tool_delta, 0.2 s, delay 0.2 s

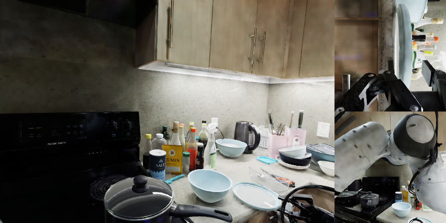R 474 419 616, -78 0 62, 0 -100 -1, 45. Camera 432, 0 10 99, 100 -4 0

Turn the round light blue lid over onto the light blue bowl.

R500496501500500501501
